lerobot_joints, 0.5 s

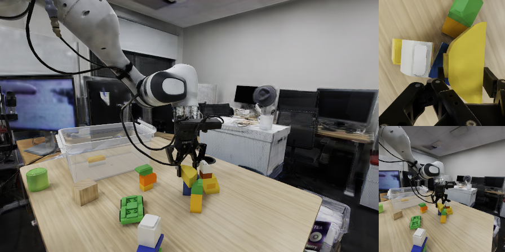R joints -8 29 -14 -104 -5 130 -75, 582 -261 67, -12 -18 -98, -86 52 1, 51. Camera 135 -585 356, 79 57 -23, 59 -80 5
{"j1.pos": -8.3, "j2.pos": 28.8, "j3.pos": -13.6, "j4.pos": -104.1, "j5.pos": -5.4, "j6.pos": 130.2, "j7.pos": -74.8, "grip.pos": 58}

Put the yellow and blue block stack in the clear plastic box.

{"j1.pos": -8.4, "j2.pos": 28.2, "j3.pos": -13.5, "j4.pos": -104.9, "j5.pos": -5.7, "j6.pos": 130.6, "j7.pos": -75.0, "grip.pos": 4}
